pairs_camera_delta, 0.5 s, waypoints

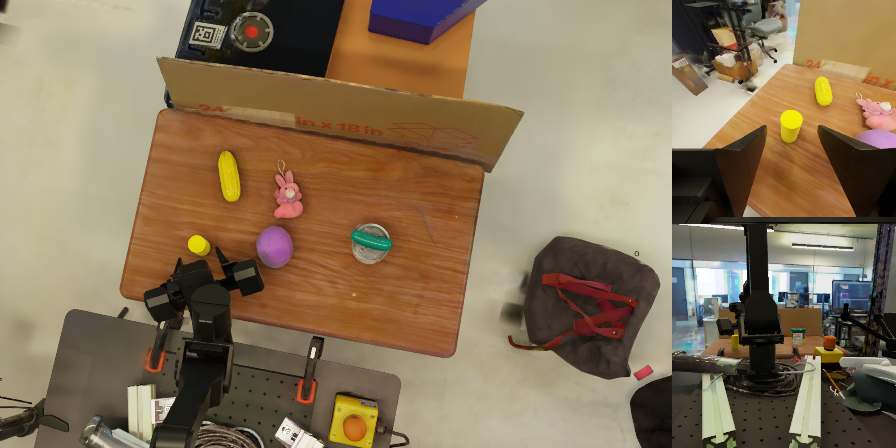R -229 59 1310, -24 -70 67, 96 -29 4, 60. Camera 1379, 0 -13 -99

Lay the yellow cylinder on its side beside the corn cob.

position x=-5 y=-14 z=+26 rotation rx=+0.0 ry=-0.1 rz=+0.2 grip=+1
